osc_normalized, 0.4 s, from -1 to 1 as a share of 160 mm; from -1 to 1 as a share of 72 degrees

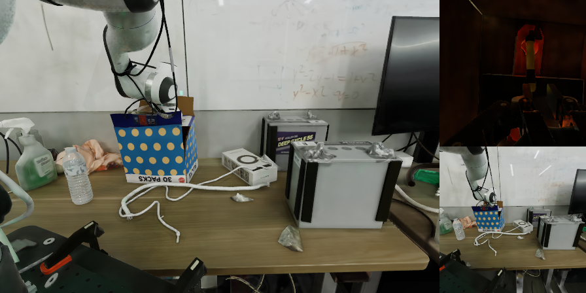R 649 348 90, -8 20 -98, 93 37 0, 24. Camera -3 -250 425, 84 42 -34, 44 -90 -1

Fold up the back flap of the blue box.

[-0.001, -0.004, 0.001, 0.000, 0.000, 0.000, 0.46]
